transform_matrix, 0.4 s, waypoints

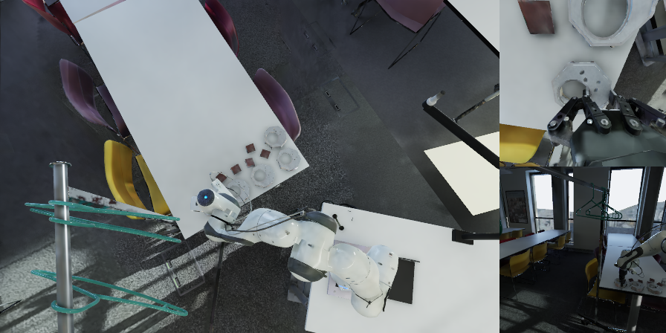R 672 -144 32, 1 3 -100, -82 57 1, 44. Camera 469 -36 1442, 6 -25 -97, -98 -22 0
matrix: -0.570 -0.822 0.009 0.672 -0.822 0.570 0.027 -0.144 -0.027 0.008 -1.000 0.032; gripper: 0.044

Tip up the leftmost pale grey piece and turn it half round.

matrix: -1.000 -0.024 0.008 0.706 -0.024 1.000 0.006 -0.135 -0.008 0.006 -1.000 0.042; gripper: 0.005
